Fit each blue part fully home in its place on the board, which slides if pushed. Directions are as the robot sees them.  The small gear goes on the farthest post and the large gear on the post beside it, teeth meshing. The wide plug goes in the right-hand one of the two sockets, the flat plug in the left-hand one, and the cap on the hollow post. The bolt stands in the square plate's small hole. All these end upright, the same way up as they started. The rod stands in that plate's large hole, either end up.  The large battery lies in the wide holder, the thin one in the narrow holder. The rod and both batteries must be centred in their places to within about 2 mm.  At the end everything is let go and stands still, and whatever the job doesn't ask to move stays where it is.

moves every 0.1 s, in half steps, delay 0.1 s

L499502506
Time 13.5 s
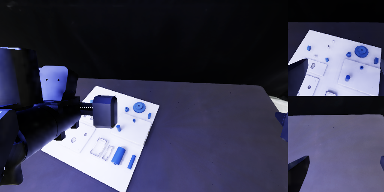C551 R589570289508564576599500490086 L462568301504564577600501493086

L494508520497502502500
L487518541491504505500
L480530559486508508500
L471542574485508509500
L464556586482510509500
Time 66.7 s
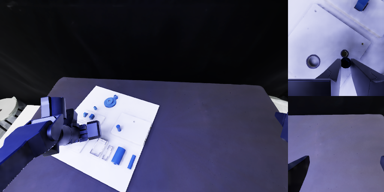C551 R589570289508564576599500490086 L434627301491592539597501523009

hold
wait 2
L499502506
L499504510
L497502514
L497502514
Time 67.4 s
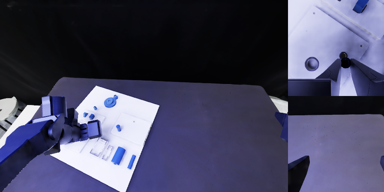C551 R589570289508564576599500490086 L433627302491592539597501523009

L497502511
L500504507
L499504503
L501506502
L498508501
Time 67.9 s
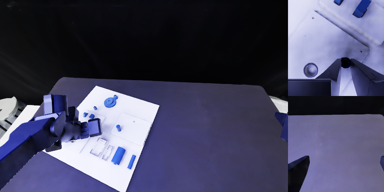C551 R589570289508564576599500490086 L433628304491592539597500522009

L498506501
L498504501
hold
L499502503
L499502503
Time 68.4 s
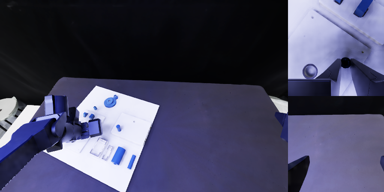C551 R589570289508564576599500490086 L433629304491592539597500522009

L500504500503500501491
L500504500508500502491
L501506497511500503491
L501506497514500503491
L501504497511500503491
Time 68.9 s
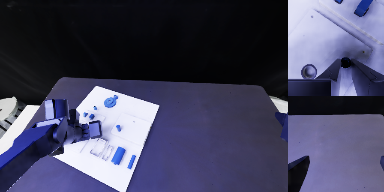C551 R589570289508564576599500490086 L433630304489589545597501523009

L501504497507500500491
L500506500
hold
hold
hold
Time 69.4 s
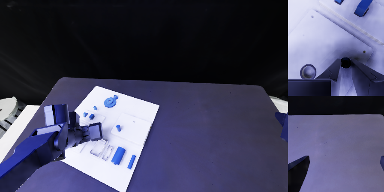C551 R589570289508564576599500490086 L433631304489587548597500523009

hold
L500500500501500502514
L500498500501500502514
L500498500500500500513
hold
L500486500500500500509
L502474499501500502509
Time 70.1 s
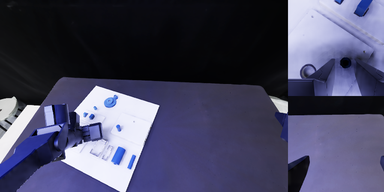C551 R589570289508564576599500490086 L433630304489587548597500523026

L502468499501500502505
L500480500
L499490503
hold
hold
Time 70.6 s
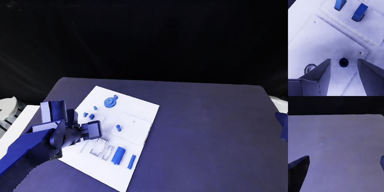C551 R589570289508564576599500490086 L433626304488587548597501522032

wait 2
L521496504500506500500
L574488513500522500500
L634478519502540499500
L667472512502548499500
L659474498500546500500
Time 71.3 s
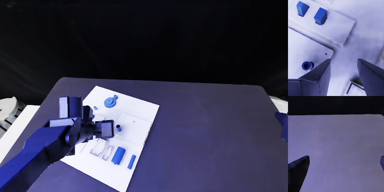C551 R589570289508564576599500490086 L455623307500587550600500500032

L608482492500532500500
L546490495500514500500
L509496499
hold
hold
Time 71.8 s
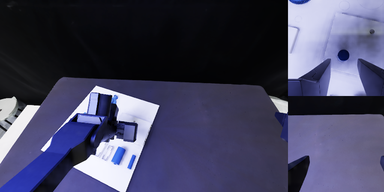C551 R589570289508564576599500490086 L469620306507587549599500486032

hold
L500510504
L500522507
L501526509
L500524507
L500520507
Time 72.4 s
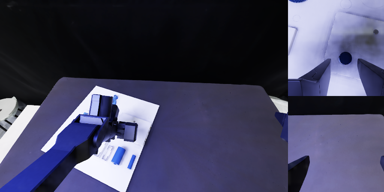C551 R589570289508564576599500490086 L469624307507587549599500486032

L500518507
L501516506
L500512504
L501508502
L501508502
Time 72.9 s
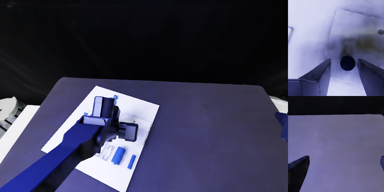C551 R589570289508564576599500490086 L469628308507587549599500486032

L501506502500500500468
L500504500500498500468
L500502500500498500483
L500502500500500500488
L500500500500500500488
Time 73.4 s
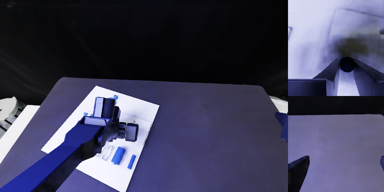C551 R589570289508564576599500490086 L469628309506587549599500486013

L498500501500500500488
L500488500
L500476500
L500470500
L500468500
L500482500
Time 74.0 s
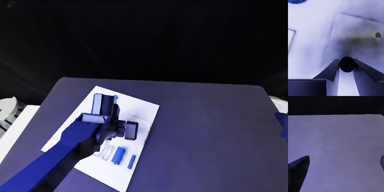C551 R589570289508564576599500490086 L469624309506587549599500486012

L500492500
hold
hold
L477496500500494500490
L420490496497478499490
L353484483496458500490
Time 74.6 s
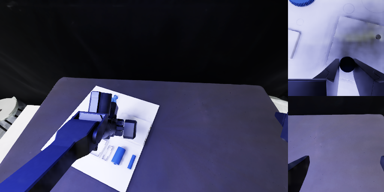C551 R589570289508564576599500490086 L463622308504587549600500492012

L314478462493446500490
L312478442493444500490
L342480435494450499490
L401486450497466499490
L460494478497486499490
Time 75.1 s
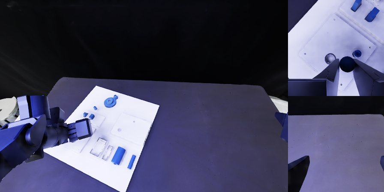C551 R589570289508564576599500490086 L424617296484589542594500534012

L494500494
hold
hold
hold
L499508506
L498518508
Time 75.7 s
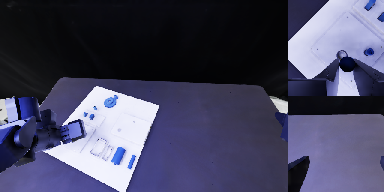C551 R589570289508564576599500490086 L423617296484590541594500535012

L498522508
L497520507
L497518507
L498518504
L498516504
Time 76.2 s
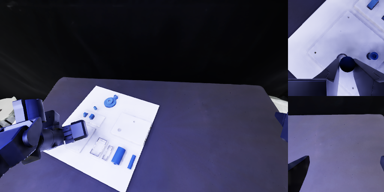C551 R589570289508564576599500490086 L422622297484590541594500535012

L499514506
L499512506
L499510503
L499510503
L501508502
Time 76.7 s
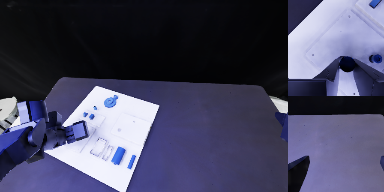C551 R589570289508564576599500490086 L422625298484590541594500535012

L500506500
L499506498
L499508498
L500510500
L500506500
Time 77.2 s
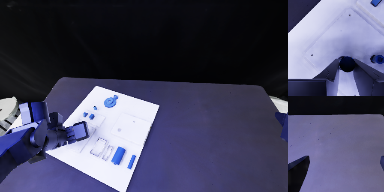C551 R589570289508564576599500490086 L422626298484590541594500535012

L501504502
L498504501
L498504501
L499502503
L501502502503500501490
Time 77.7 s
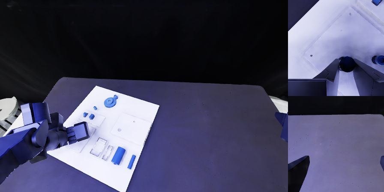C551 R589570289508564576599500490086 L422627299484590541594500535012

L500504500506500501490
L501506497507500503490
L501506497509500504490
L501506497507500503490
L502504499
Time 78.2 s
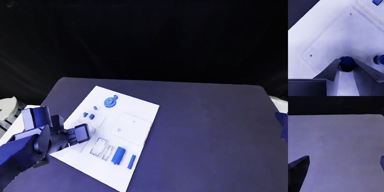C551 R589570289508564576599500490086 L422628298482587546594501535012

hold
hold
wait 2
L500502500500502500514
L499500498500500500514
L499500498500500500513
